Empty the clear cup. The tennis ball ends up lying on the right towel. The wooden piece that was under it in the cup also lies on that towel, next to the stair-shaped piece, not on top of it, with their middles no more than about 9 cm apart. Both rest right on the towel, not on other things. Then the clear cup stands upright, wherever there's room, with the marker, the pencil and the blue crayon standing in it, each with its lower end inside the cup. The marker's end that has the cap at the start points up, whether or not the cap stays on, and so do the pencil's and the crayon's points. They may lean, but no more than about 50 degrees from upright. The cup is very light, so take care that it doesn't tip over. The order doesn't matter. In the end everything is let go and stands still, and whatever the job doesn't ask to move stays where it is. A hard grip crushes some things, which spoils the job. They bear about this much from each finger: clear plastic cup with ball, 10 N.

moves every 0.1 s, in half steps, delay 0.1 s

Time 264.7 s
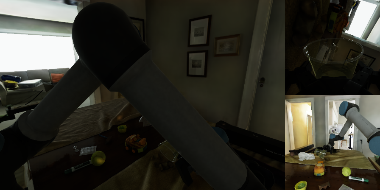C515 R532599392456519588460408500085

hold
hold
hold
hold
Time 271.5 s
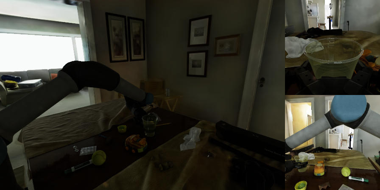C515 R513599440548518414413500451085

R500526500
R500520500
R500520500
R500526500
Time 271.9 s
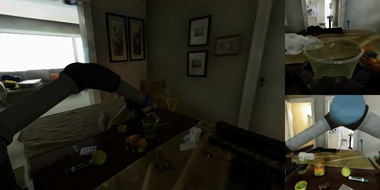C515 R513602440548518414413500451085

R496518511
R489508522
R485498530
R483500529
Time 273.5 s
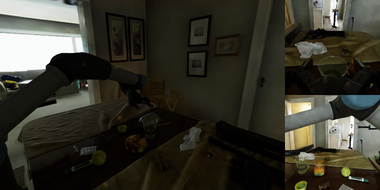C515 R505575455551528419416494445085

R500494503
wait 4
R499498493501502502500
R498498476502506509500
R496500450503510520500
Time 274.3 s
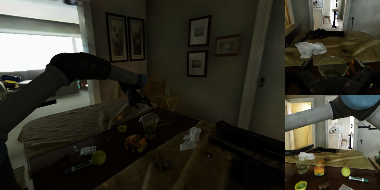C515 R505575454550529419416494446085

R492500427508514532500
R486502409511516540500
R478506399515514544500
R471510397519510546500
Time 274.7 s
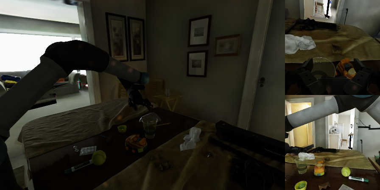C515 R503576441536542417415479452085

R467512401523506545500
R464514411524504542500
R464514424523502535500
R471512441518500526500
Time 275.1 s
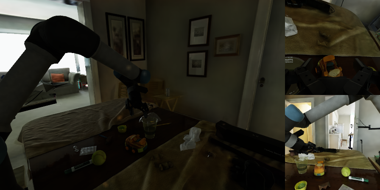C515 R496579424519561423421462451085

R483506463513498516500
R493500482505498506500
R499498493
R502498496
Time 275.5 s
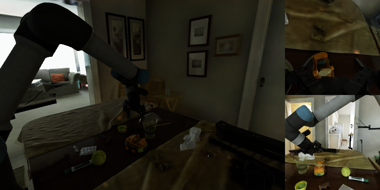C515 R493580418513567427426458448085

R502498496
R500496497
R500496497
R502498499
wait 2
R499500496501500502500
R492504486505500506500
R482508474511498514500
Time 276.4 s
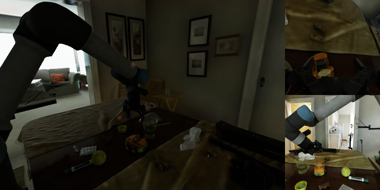C515 R493580417513568428426458448085

R470514463518496519500
R461518452524492524500
R451522445528488526500
R442524441533484528500
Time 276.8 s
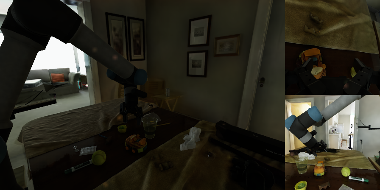C515 R487583410506577437433456440085

R435526442537480527500
R429528444541478526500
R425530448543474522500
R423528452545470518500
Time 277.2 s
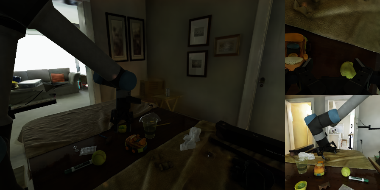C515 R475588399499590457449462422085

R422526457543468512500
R426524465542466507500
R429522472538468503500
R437518479534470501500
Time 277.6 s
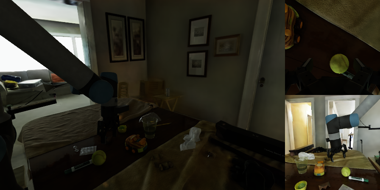C515 R461593392498598483469483406085

R446514484527476499500
R460512489519482498500
R475508492512488498500
R489504496506494501500
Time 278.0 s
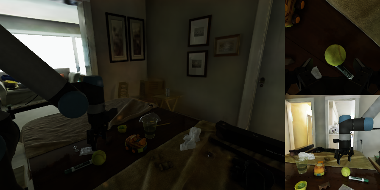C515 R451596388500600499484499401085

hold
hold
hold
hold
